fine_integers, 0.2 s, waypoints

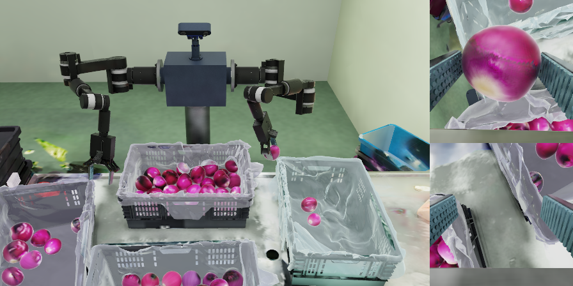R 606 -393 273, 33 -14 -93, -25 -97 5, 83. L 449 357 318, -13 36 -93, 92 -32 -25, 74. Base. Camera 1845 97 1321, -83 0 -56, 0 100 0
60612,-39304,27278,29767,-3660,5300,8281,44903,35681,31761,-22816,-15588,-1362,7425,0,0,0

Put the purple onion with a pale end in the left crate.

58615,-35570,27255,29697,-5714,4593,8424,46215,41159,31741,-22974,-15750,-1649,5710,0,0,0
